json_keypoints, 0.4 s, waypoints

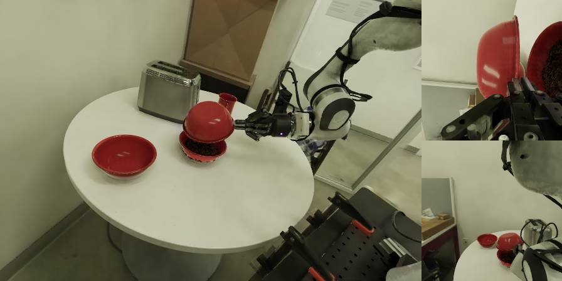R 531 -54 147, 57 80 -19, 4 -26 -97, 6. Camera 174 413 455, 57 -60 -56, -59 -78 23
{"arm": {"points": [462.2, -149.9, 170.2, 530.3, -50.8, 159.7, 531.3, -57.4, 134.9]}}

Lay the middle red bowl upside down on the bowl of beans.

{"arm": {"points": [463.1, -163.4, 155.5, 532.8, -65.5, 147.3, 530.9, -68.0, 127.1]}}
